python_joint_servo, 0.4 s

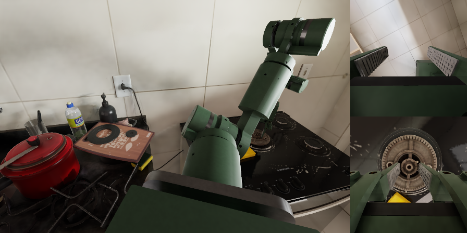R joints 114 55 -44 87 11 43 -28, -191 -881 29, -4 -16 -99, -97 24 0, 44. L joints -110 -92 106 -137 1 141 -15, 444 436 3, 28 0 -96, 1 -100 1, 85. Torso joints 172. Base. Head -76 31. Camera 66 -52 595, 21 -82 -53, -97 -25 1
right.servo_j([1.984, 0.961, -0.766, 1.520, 0.197, 0.759, -0.489])
right.gripper.move(0.044)
left.servo_j([-1.918, -1.605, 1.843, -2.392, 0.020, 2.461, -0.270])
left.gripper.move(0.085)
torso.move(0.172)
base.move(0.000, 0.000, 0.000)
head.move(-1.321, 0.548)

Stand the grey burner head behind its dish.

right.gripper.move(0.024)
head.move(-1.319, 0.548)
